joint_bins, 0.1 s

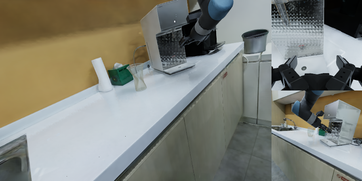R joints -220 -78 99 7 -274 181, 574 -285 144, 72 -51 -47, -60 -80 -5, 85. Camera 199 468 239, 75 -58 -33, -66 -70 -27

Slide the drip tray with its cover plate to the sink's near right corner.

126 134 123 132 123 125 255
